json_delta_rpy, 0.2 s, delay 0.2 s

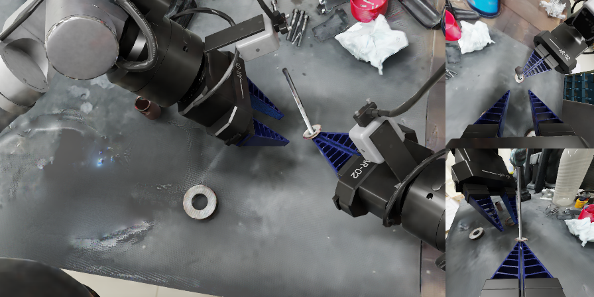R 347 -132 43, 54 77 -35, 78 -61 -15, 5. L 356 -84 66, -14 -65 -75, -90 -23 36, 43. Camera 142 -181 717, 27 24 -93, 6 -97 -23

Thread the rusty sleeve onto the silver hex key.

{"right": {"grip": 0.00}, "left": {"position": {"x": 15.4, "y": 54.7, "z": 6.6}, "rotation": {"roll": 3.8, "pitch": -5.7, "yaw": 3.5}}}
